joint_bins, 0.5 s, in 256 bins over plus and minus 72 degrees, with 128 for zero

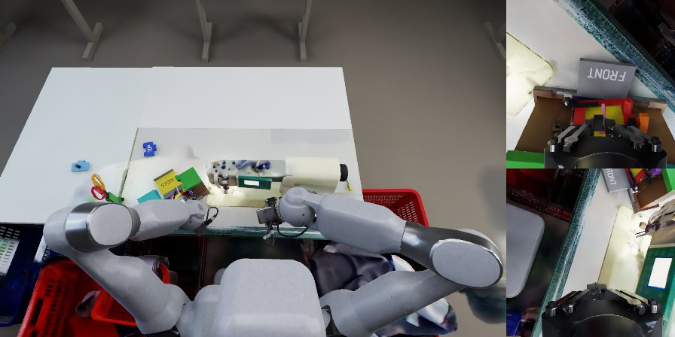R joints -92 -51 77 129 66 -34 -36, 345 -41 208, 22 26 -94, 91 30 30, 0. L joints 91 71 -39 -131 -24 25 29, 405 300 97, 38 33 -86, -68 73 -2, 14. Camera 59 -20 1171, 43 3 -90, 2 -100 -2

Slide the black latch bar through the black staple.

128 128 128 128 128 128 128 0 125 127 135 126 140 122 122 0
